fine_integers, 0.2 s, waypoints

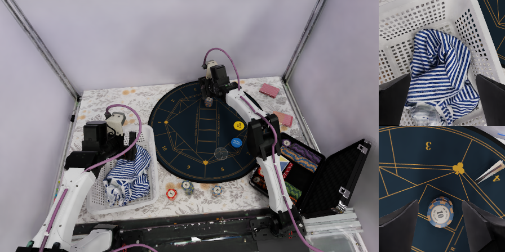R 627 -123 98, 76 23 -61, 28 -96 -1, 59. L 306 245 185, 67 -22 -71, -28 -96 3, 88. Camera -101 15 930, 54 -3 -84, -9 -100 -2
62655,-12322,9795,-26811,-3738,-13123,5933,30558,24480,18517,27595,-3747,11257,8798

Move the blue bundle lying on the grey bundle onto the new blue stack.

54730,-12330,10648,-26393,-5530,-12228,5994,30572,24482,18542,27591,-3744,11270,8800
